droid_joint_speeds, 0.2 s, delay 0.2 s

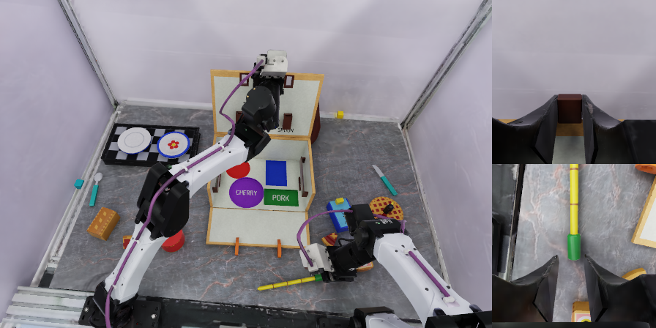R joints 9 69 37 -63 -32 -96, 137 -219 63, -16 51 -85, 97 26 -2, 32. L joints -39 136 125 35 -39 15, 586 -22 367, 95 4 29, 4 -100 0, 26. Camera -83 -12 884, 55 3 -83, 8 -100 2

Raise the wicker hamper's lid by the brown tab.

[0.00, 0.00, 0.00, 0.00, 0.00, 0.00, 0.62, 0.00, -0.02, -0.02, 0.00, 0.00, -0.02, 0.83]
